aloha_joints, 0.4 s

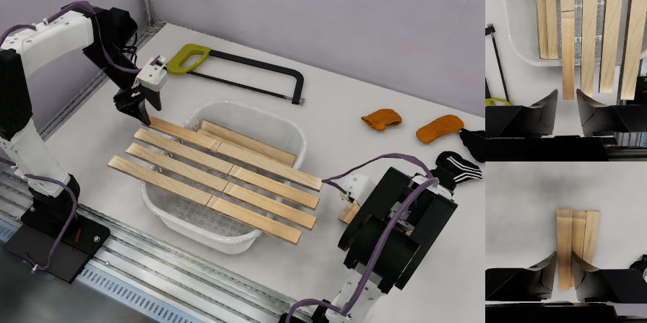R joints -14 90 46 -36 -31 -97, 290 -314 27, 26 48 -84, 97 -13 23, 28. L joints 2 84 71 -72 42 92, 271 227 168, 9 -66 -75, -99 -1 -11, 41. Camera -300 -279 904, 56 28 -78, 44 -90 0
[0.027, 1.468, 1.242, -1.255, 0.730, 1.607, 0.46, -0.245, 1.569, 0.808, -0.634, -0.542, -1.700, 0.32]

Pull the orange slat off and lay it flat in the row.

[0.030, 1.464, 1.228, -1.261, 0.737, 1.621, 0.46, -0.245, 1.569, 0.808, -0.634, -0.542, -1.702, 0.16]
